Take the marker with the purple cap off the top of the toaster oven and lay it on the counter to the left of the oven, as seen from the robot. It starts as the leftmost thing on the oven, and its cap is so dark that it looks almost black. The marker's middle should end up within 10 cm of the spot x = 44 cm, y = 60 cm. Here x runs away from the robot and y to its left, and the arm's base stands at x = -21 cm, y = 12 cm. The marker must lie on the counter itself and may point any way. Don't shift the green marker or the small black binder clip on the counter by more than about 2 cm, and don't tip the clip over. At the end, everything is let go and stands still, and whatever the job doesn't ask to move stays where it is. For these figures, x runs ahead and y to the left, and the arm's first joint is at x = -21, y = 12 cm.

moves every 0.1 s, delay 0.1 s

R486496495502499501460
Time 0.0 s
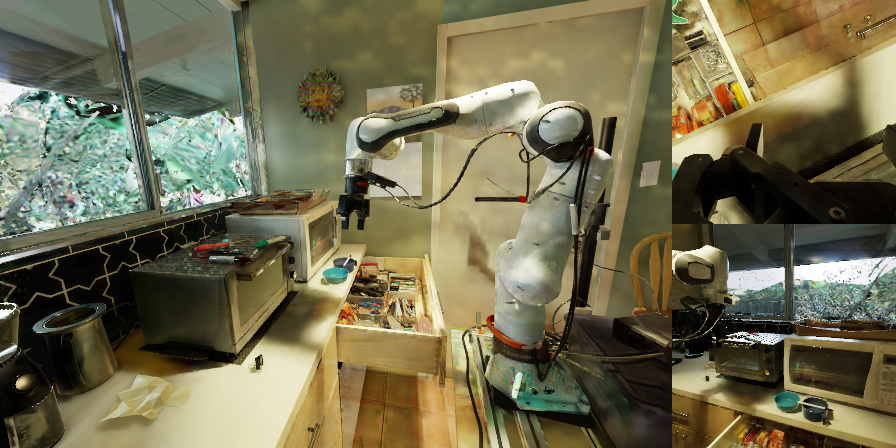C513 R514553456487597481442477422088e626487407

R473492490504498503460
R472491491504498503460
R464489489505498503468
R459488489506498504478
R453487488507497504487
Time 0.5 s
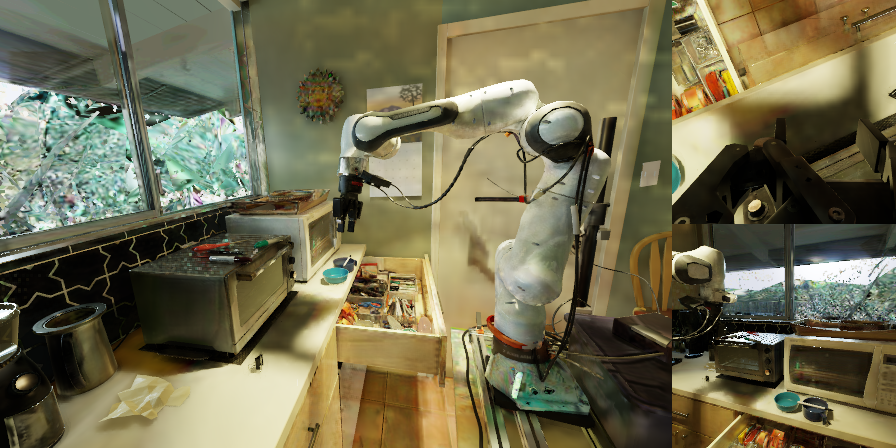C513 R507551452485598484445478419051e624486407

R461490491506498503500
R460490491507498503500
R457490492507498503500
R453489489508498504500
R460491492507499503500
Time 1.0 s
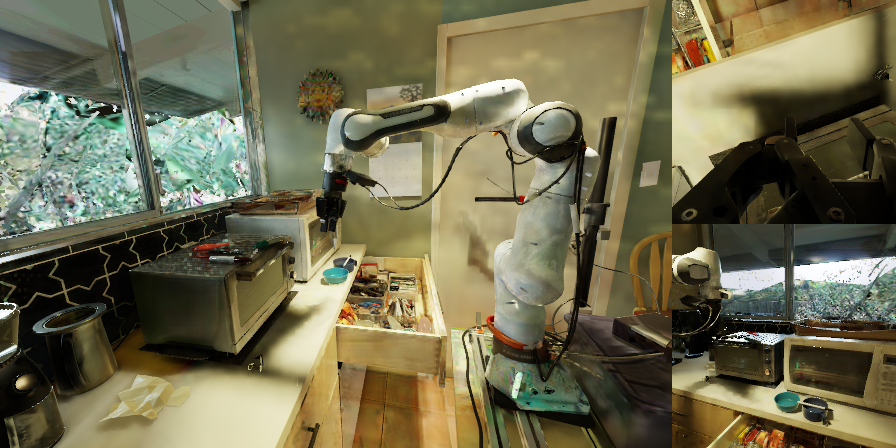C513 R493548446480598490450481415043e618486408

R459492491507498503500
R457492491507498503500
R452491489508498504500
R459492491506498503500
R457493490506498503500
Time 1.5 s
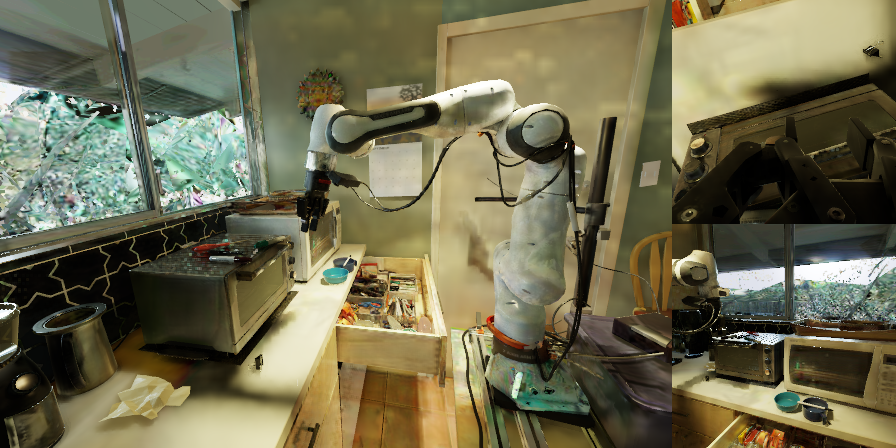C513 R478546440476597497455486412043e610487409

R455494491507498504500
R450494489508498505500
R458495491507499504500
R457496490506498504500
R455496490507498504500
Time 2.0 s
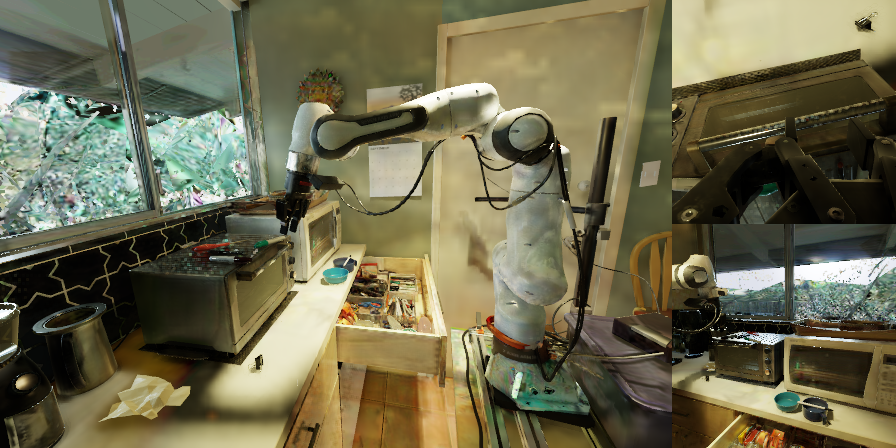C513 R465545436471596503459490409043e602488410

R450496489507498505500
R457496490506498504500
R456499490506498504500
R453500491507498504500
R450501490507498505500
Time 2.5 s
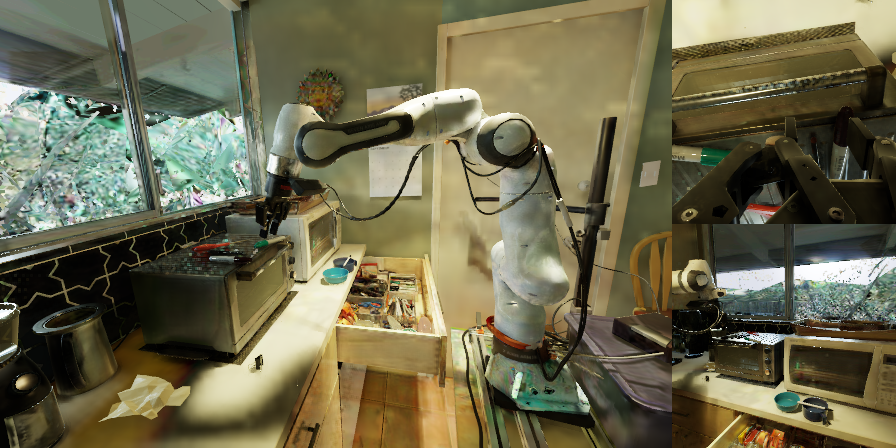C513 R450546431466594509463496407043e592491411

R456501491506498504500
R460504492504499503500
R465504495503500502500
R468503497502501502500
R471502498
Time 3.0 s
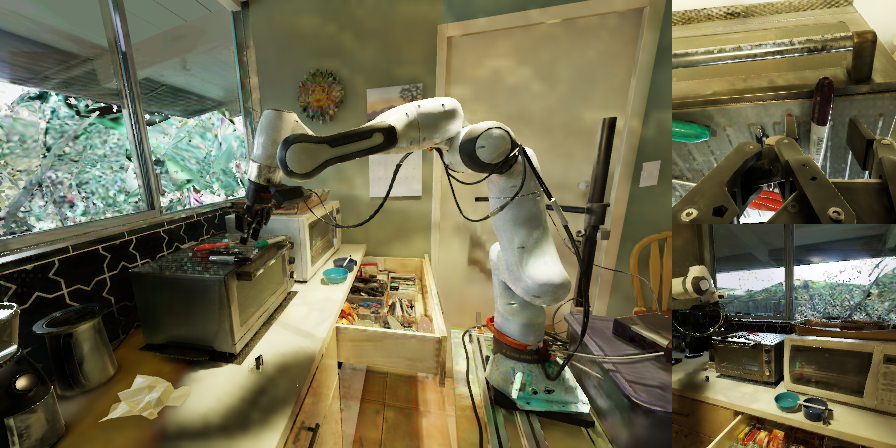C513 R439548428464592512466499406043e583494412

R475502498
R478501498
R481500498502500502500
R483499498
R484499498
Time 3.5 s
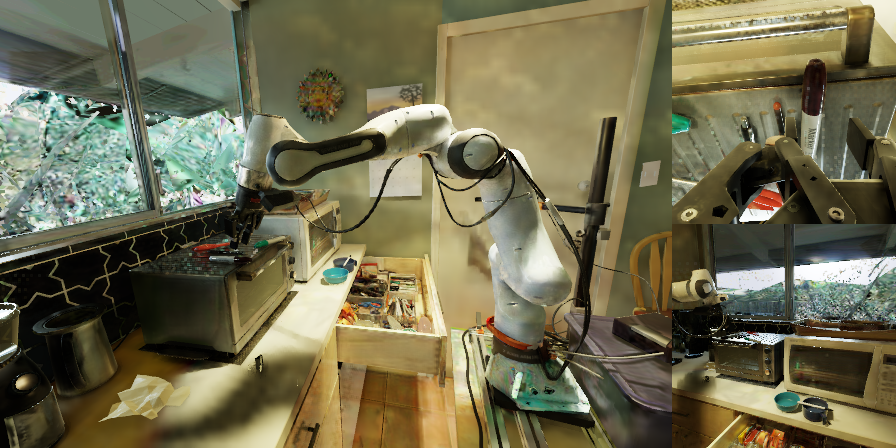C513 R433551427463592512466499406043e578497412

R484499498
R486499499
R488498499
R490497500
R492496500
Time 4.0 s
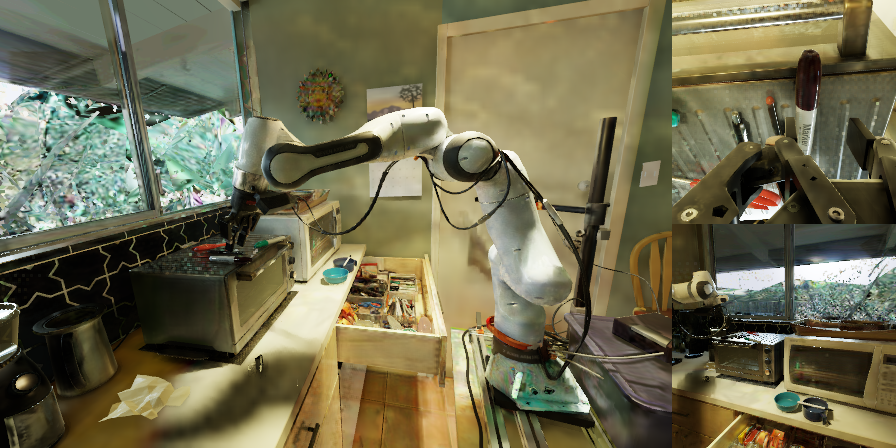C513 R430552426463592513467499406043e575499412

R493496500
R494496500
R495497500
R497499500
hold
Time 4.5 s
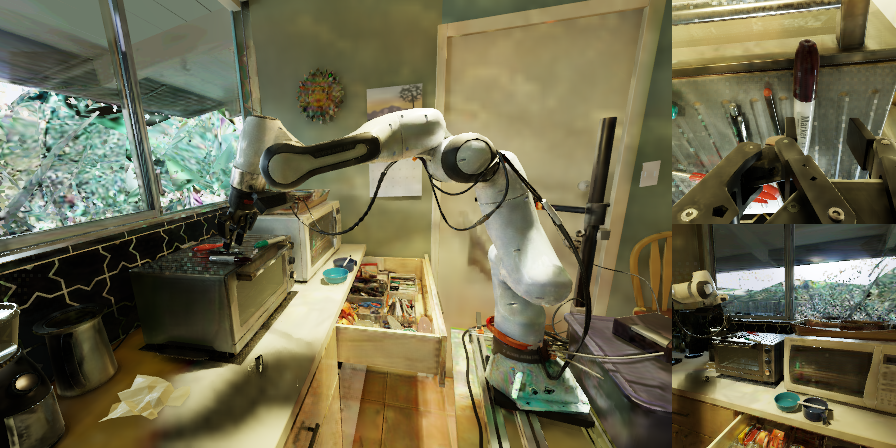C513 R429551426462591514466500406043e574499412

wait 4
R499501501
R497503502
R495504502500499500500
R494506503
R493506503500498500500
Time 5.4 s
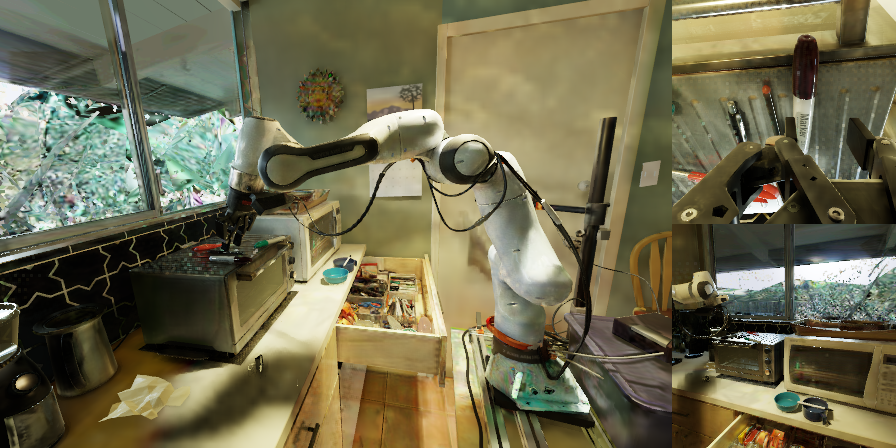C513 R428552426462591514466500406043e573500412

R493505504
R492505504
R492505504500496500500
R492505504501496500500
R492506505501496500500
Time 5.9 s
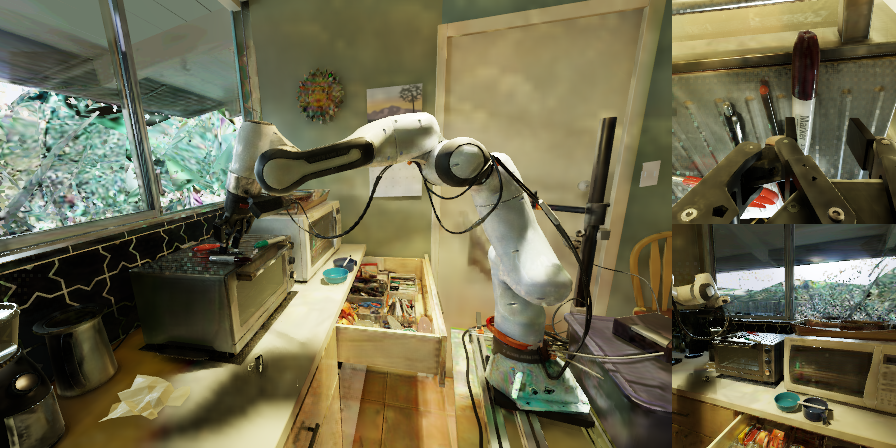C513 R426554427462592513466500406043e571502413

R492507505501496501500
R493506505500496501500
R494507505500496501500
R494507505500496501500
R495506504500496501500
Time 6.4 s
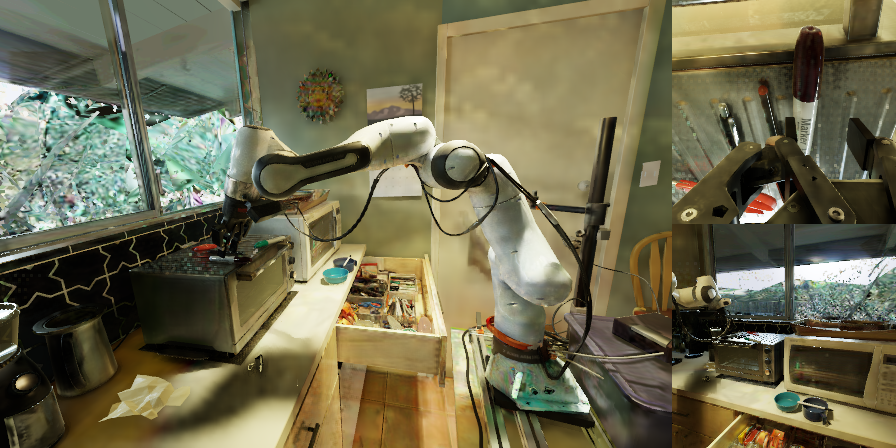C513 R424556427462592513467500406043e569503413

R495507503500496501500
R496508503500497501500
R497507503500497501500
R498508503500497501500
R499509503500497501500
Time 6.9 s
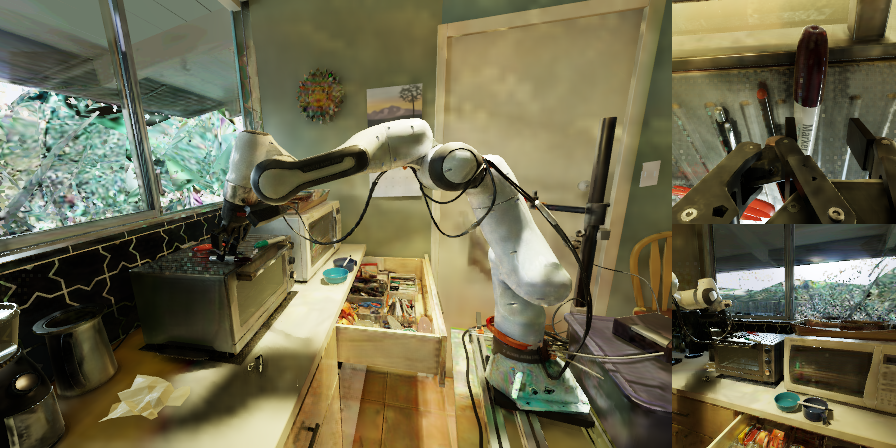C513 R423559427462592513468500405043e568504414

R500509503
R501510503
R501511503
R502510503
R502510503
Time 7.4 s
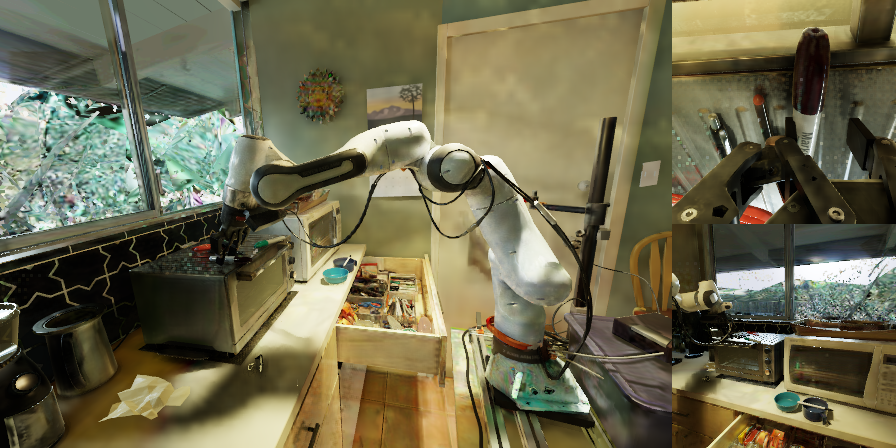C513 R422562427462592513468500405043e567505414

R503511503
R503511503
R504514503
R505517503
R506518504
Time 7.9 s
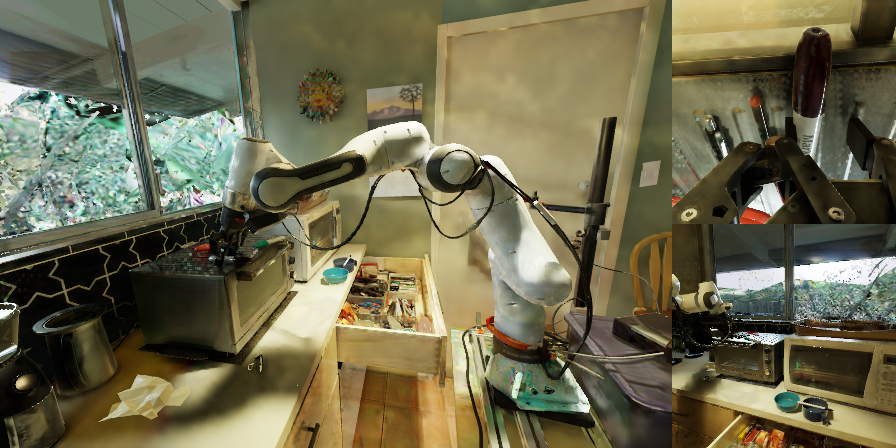C513 R421563427461591512469499405043e567505414

R500500500500500500500
R500500500
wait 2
R500498500
R501496500
R501497501500500500460
R502498501500500499460
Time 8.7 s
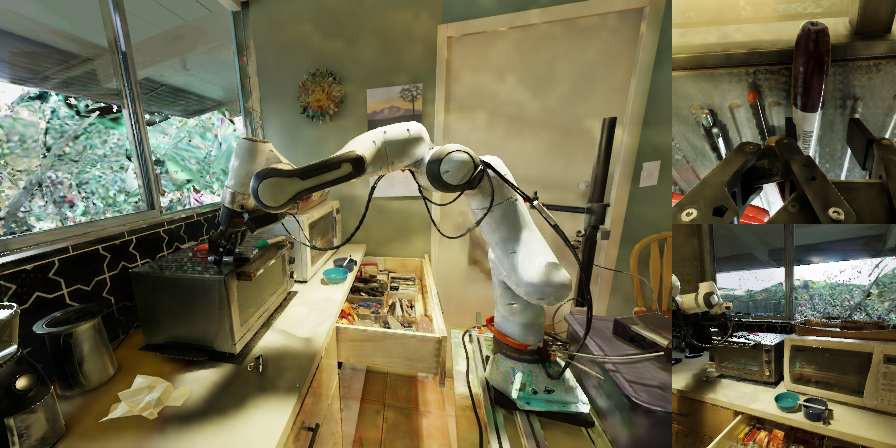C513 R420562427460591512469499405041e567505414

R502499501500500499461
R502500501500500499470
R503500501500500499479
R503500501500500499482
R502500501500500499482
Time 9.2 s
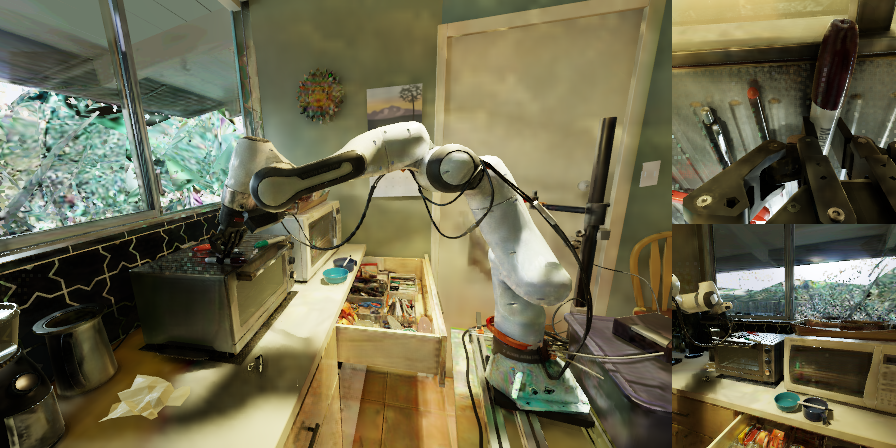C513 R420562427460591512469499405018e567505414

R502500501500500499482
hold
hold
hold
hold
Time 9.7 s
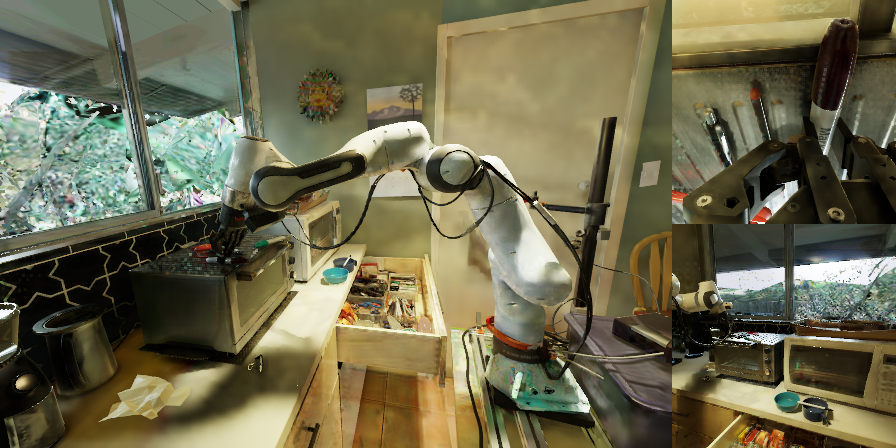C513 R421562428460591513468499405018e567505414

R501491496
R501481493
R501470480
R501463468
R502469458500499501490
R502476453500499501490
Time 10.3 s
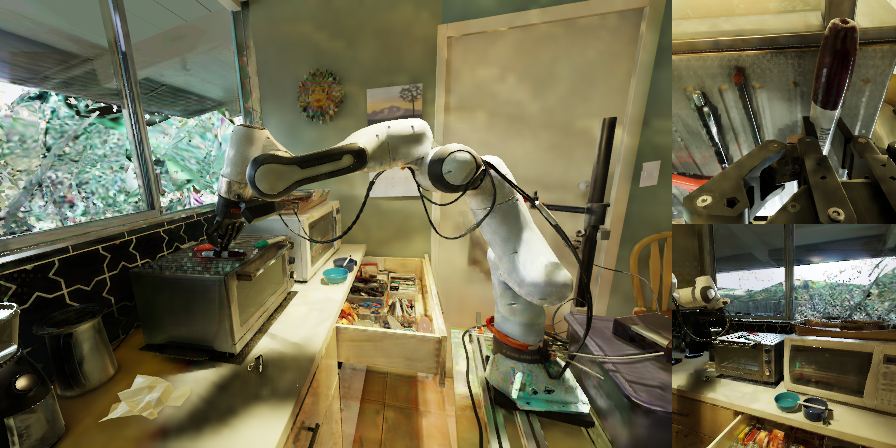C513 R421554422461591512470499405018e567505412

R503483454500498500490
R503490469
R503495470
R502499467501499500490
R502501460501498500490
